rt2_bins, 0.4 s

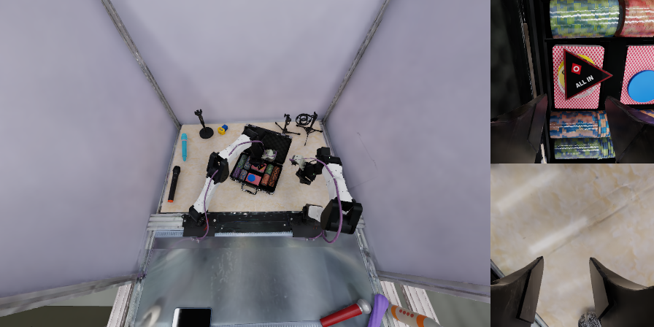R 212 -294 117, 23 43 -87, 88 -48 0, 53. L 352 -46 75, -19 -39 -90, -91 41 2, 69. Camera -167 5 978, 49 3 -87, -1 -100 -4

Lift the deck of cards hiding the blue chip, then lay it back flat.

0 128 128 128 128 128 128 106 123 127 118 126 129 124 62
